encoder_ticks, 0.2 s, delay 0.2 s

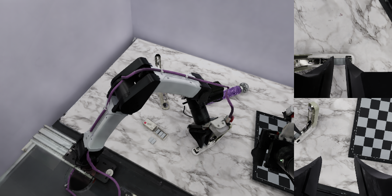R joints 25 50 49 -42 8 7, 234 -209 195, 71 20 -68, 27 -96 1, 59. L joints -40 127 95 -54 53 77, 255 -51 57, -48 -64 -60, -84 52 12, 21. Camera -111 -6 726, 54 29 -79, 47 -88 -1
2338,2618,2603,1575,2136,2124,59,1598,3493,3126,1433,2650,2920,21

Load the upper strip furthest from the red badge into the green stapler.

2338,2618,2603,1575,2136,2124,60,1598,3494,3111,1447,2649,2921,15
